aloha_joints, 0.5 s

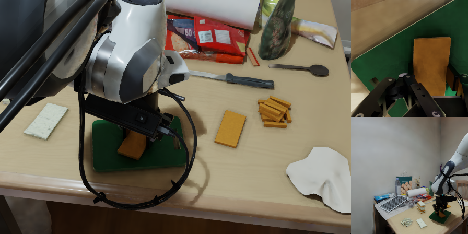R joints -8 35 -5 -114 6 149 2, 587 -134 20, 0 0 -100, 31 95 0, 48. Camera 22 -199 743, 66 -1 -75, 7 -99 8
[-0.137, 0.614, -0.081, -1.998, 0.099, 2.603, 0.036, 0.54]

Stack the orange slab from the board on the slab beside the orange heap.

[-0.210, 0.597, -0.093, -1.886, 0.091, 2.472, -0.043, 0.40]
